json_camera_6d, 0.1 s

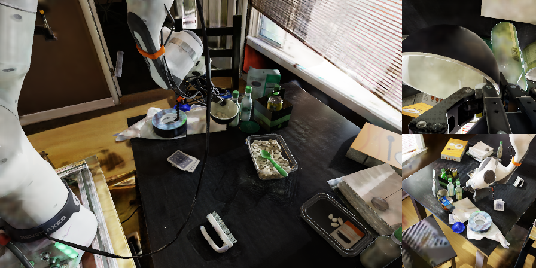R 85 -127 888, 66 54 52, -12 -61 78, 9. Camera 631, -2 -76 -65
{"arm": {"position": [0.085, -0.127, 0.888], "rotation": [-0.745, 0.578, 0.333, -0.121, -0.609, 0.784], "gripper": 0.009}}

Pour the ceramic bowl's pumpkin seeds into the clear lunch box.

{"arm": {"position": [0.119, -0.122, 0.863], "rotation": [-0.808, 0.395, 0.437, 0.050, -0.693, 0.719], "gripper": 0.000}}
